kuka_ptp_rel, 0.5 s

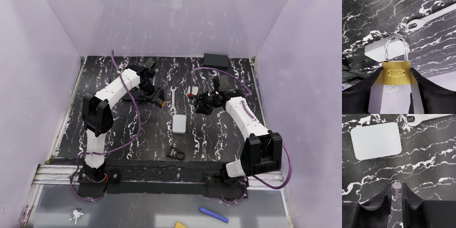R joints 11 84 64 -45 -39 -58, 302 -160 139, 19 67 -72, 98 -21 7, 14. L joints -30 123 112 -72 12 -92, 350 22 120, -2 -25 -97, 88 -47 11, 36. Camera -130 -46 929, 46 1 -89, 2 -100 0

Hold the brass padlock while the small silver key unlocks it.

R: PTP_REL {A1 -0.52, A2 4.78, A3 -0.94, A4 -2.53, A5 11.25, A6 -4.68}
R: GRIP(0.0)
L: PTP_REL {A1 -4.33, A2 3.17, A3 2.20, A4 -0.83, A5 -13.30, A6 -0.91}
L: GRIP(0.0)
